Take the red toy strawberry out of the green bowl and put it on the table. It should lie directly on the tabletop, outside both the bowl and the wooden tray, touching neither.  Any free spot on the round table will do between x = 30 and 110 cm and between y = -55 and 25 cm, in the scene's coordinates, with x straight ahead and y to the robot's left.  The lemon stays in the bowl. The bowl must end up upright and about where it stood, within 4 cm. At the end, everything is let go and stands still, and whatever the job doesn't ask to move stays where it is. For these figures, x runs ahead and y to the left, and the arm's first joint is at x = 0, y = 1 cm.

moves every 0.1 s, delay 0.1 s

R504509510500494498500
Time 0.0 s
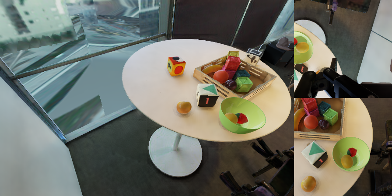C546 R564536280486599498429488430088e667475205

R508518520501489497500
R511526530501483495494
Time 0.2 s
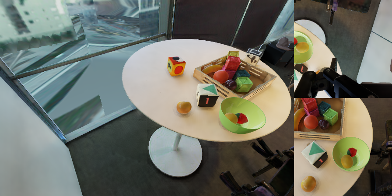C546 R565537281487599498432490428088e666474206

R513532537501480495494
R510528533500482495500
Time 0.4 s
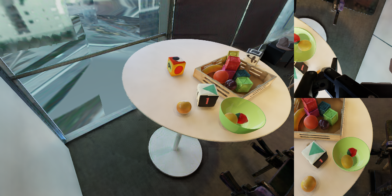C546 R568543287491600497440492420082e664471209

R510529533500482495500
R510528534501480495500
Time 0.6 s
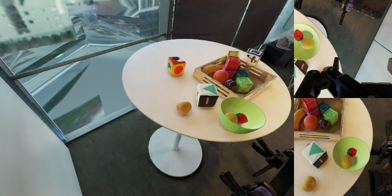C546 R569546290493600496445493417082e663470212

R508525530502482496500
R509527531502481495493
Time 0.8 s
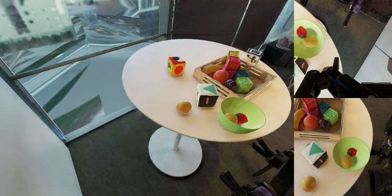C546 R571551296496600496454495411081e660467215

R510529532502480495493
R509526529501482495495
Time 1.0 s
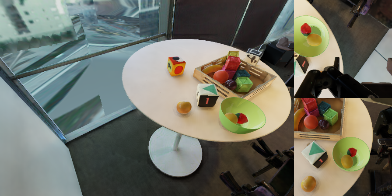C546 R572554299499600497461496408074e658465218

R510528531501482495500
R510530533501481495500
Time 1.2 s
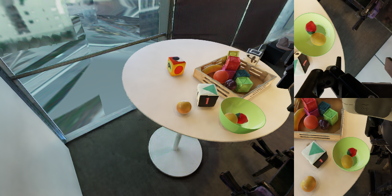C546 R574558303501600497469497405074e656464221

R509526530501482496500
R510529530501482495493
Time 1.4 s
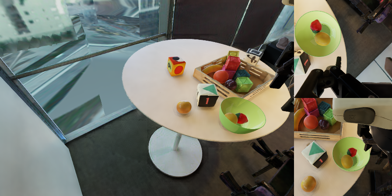C546 R576562307504600497477498403074e653462224

R511531531501480495493
R510528528501482496495
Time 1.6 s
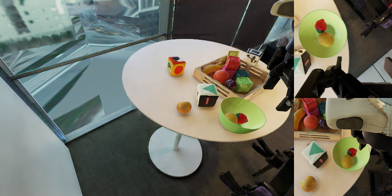C546 R578566311507600498486499401067e650461228

R511531529501482495500
R512533531501481495500
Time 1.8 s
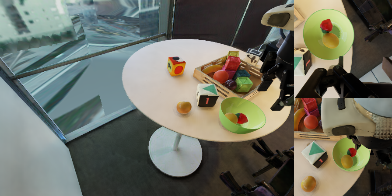C546 R579571314509600499494499400067e647460231

R511529528502482496500
R512532528501481495493
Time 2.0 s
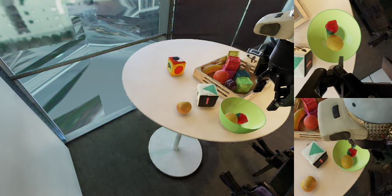C546 R581576318512599501504500400067e644459235

R514534529501481495493
R513531526501483496495
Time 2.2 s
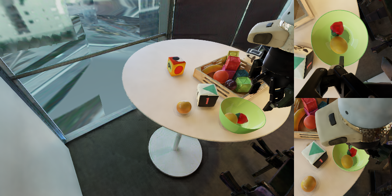C546 R583580321514599502513500401060e641458239

R512530524501484496500
R511526521501485496500
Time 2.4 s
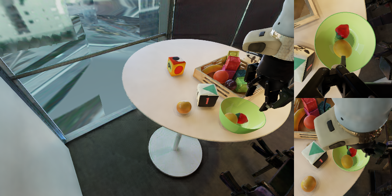C546 R585585324516599503520500402060e638458242

R509523519502487497500
R508519517502489498500
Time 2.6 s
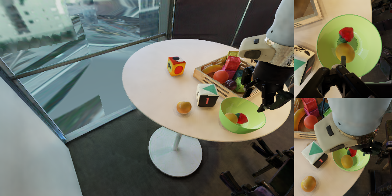C546 R586589326518598505527500404060e635458245

R507515514501491498500
R506510511501493499500
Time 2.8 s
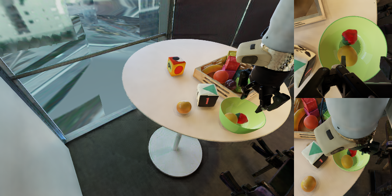C546 R587591328519598506531500405060e633458247

R505508510501494499495
R505507510501494500495
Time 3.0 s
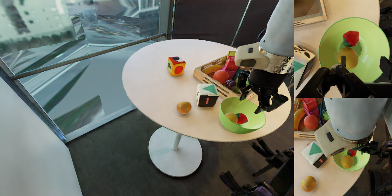C546 R587593328519598506533499406060e632458249

R505507510501494499495
R506508510501494499500
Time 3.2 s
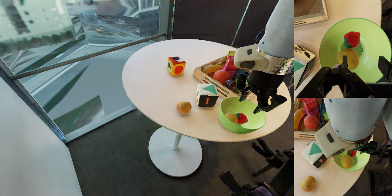C546 R588594329520598506536499407055e632458249

R506508510501495499500
R505507509501496500500
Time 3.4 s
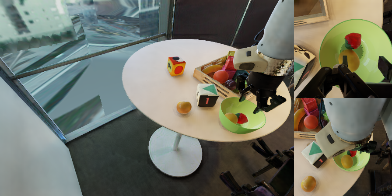C546 R588595330520598507538499407055e631458251

R504504508501497500500
R503502507
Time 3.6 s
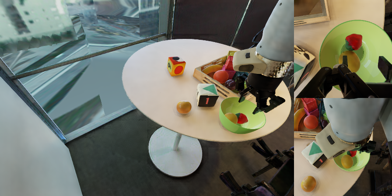C546 R589596330520598507538499408055e630458251

R502500506
R502499506
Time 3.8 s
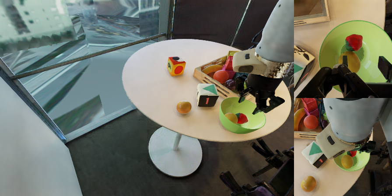C546 R589596330521598507539498408055e630458251

R502499506
R502499505
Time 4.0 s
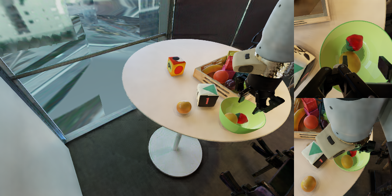C546 R589596330520598508539499408055e630458251

R502500504
R501500502
